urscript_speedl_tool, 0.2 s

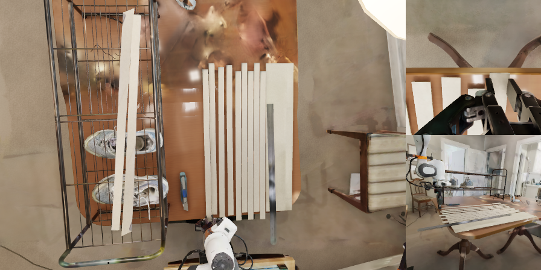R 131 1100 -463, 0 100 2, -100 0 -2, 23. Camera 1122, 9 99 -9, 100 -9 0

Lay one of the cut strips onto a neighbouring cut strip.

speedl(in_tool([-0.063, 0.012, 0.008, 0.00, 0.00, 0.00]), a=5)
rq_move(255)
